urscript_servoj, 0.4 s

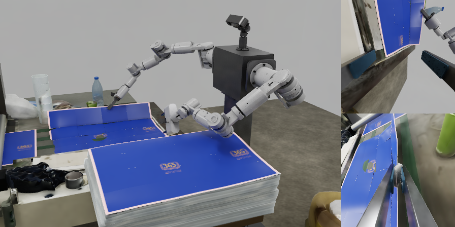R joints -15 40 -37 -25 11 -42 120, 592 -726 113, 72 23 -66, -2 -94 -35, 9. L joints -138 -102 -19 70 115 42 -58, 363 -207 157, 2 -86 -51, -7 -51 86, 94. Camera 985 1615 924, -32 -88 -34, -94 34 0
servoj([-0.2583, 0.7064, -0.6528, -0.4437, 0.1921, -0.7345, 2.0907]) # right
rq_move(230) # right
servoj([-2.4116, -1.7849, -0.3382, 1.2136, 2.0099, 0.7275, -1.0120]) # left
rq_move(0) # left

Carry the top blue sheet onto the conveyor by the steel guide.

servoj([-0.2853, 0.7319, -0.6386, -0.3679, 0.1855, -0.7803, 2.0929]) # right
rq_move(255) # right
servoj([-2.4203, -1.7729, -0.3422, 1.2298, 2.0052, 0.7369, -1.0177]) # left
rq_move(3) # left
